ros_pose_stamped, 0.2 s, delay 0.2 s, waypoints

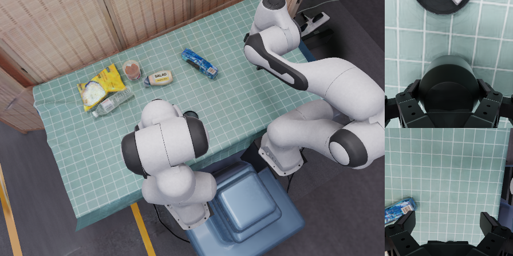R 322 -256 309, -2 0 -100, -100 2 2, 85. L 294 182 41, -1 -1 -100, -100 -4 1, 70. Camera -103 253 1368, 26 -14 -96, -47 -88 0
right_pose: {position: {x: 0.3218, y: -0.2562, z: 0.3086}, orientation: {x: 0.698, y: -0.716, z: -0.008, w: 0.007}}
right_gripper: {position: 0.0849}
left_pose: {position: {x: 0.2943, y: 0.1822, z: 0.0414}, orientation: {x: 0.720, y: -0.694, z: 0.001, w: 0.007}}
left_gripper: {position: 0.0702}

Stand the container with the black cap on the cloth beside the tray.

left_pose: {position: {x: 0.2997, y: 0.1824, z: 0.0370}, orientation: {x: 0.720, y: -0.694, z: 0.002, w: 0.001}}
left_gripper: {position: 0.0300}
